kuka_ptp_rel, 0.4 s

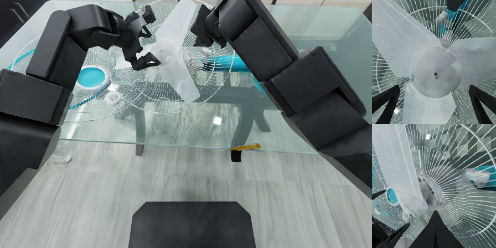R joints -52 7 41 -81 -63 -56 68, 688 -7 174, 40 48 -78, -10 -82 -56, 0. L joints 46 -24 -24 73 29 -58 -51, 681 129 159, 46 -58 -67, -89 -31 -34, 99. Torso joints 100. Base. Camera 218 23 488, 50 0 -86, 0 -100 -1

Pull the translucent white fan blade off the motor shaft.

R: PTP_REL {A1 0.15, A2 0.01, A3 0.09, A4 0.06, A5 0.00, A6 0.00, A7 0.00}
L: PTP_REL {A1 0.03, A2 0.26, A3 -0.08, A4 -0.15, A5 -0.17, A6 -0.03, A7 0.00}
